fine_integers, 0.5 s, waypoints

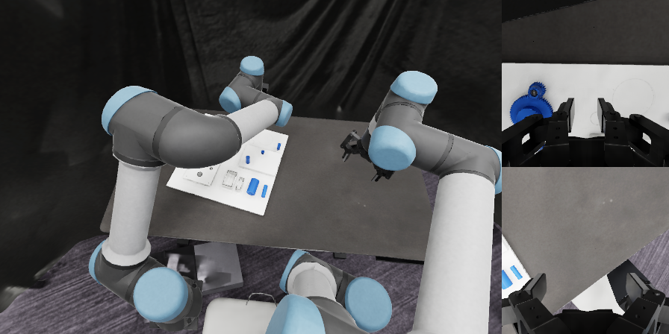R 330 -253 307, -2 1 -100, -66 -75 1, 85. L 668 59 73, 1 0 -100, -25 -97 0, 26. Camera -87 49 963, 52 0 -85, 4 -100 3
32977,-25253,30662,-29375,11079,364,8495,66838,5859,7282,31146,-3949,143,2635

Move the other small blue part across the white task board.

32974,-25251,30656,-29375,11078,366,8497,59483,-6277,6117,31274,-3625,30,2623
